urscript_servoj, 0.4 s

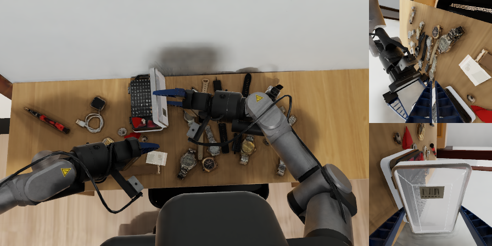R joints -36 -29 35 -67 59 -46 -99, 444 56 82, 24 94 -25, -1 26 97, 93. L joints -29 80 -57 -125 -69 -17 53, 297 83 102, 22 -80 -56, -28 50 -82, 5. Camera 132 8 1050, 23 -1 -97, -5 -100 0
servoj([-0.6333, -0.5056, 0.6176, -1.1732, 1.0295, -0.8035, -1.7195]) # right
rq_move(19) # right
servoj([-0.5056, 1.3971, -0.9896, -2.1825, -1.2099, -0.2976, 0.9179]) # left
rq_move(244) # left

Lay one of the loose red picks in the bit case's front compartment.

rq_move(46) # right
servoj([-0.5987, 1.3865, -1.0030, -2.1935, -1.6405, -0.4909, 1.1320]) # left
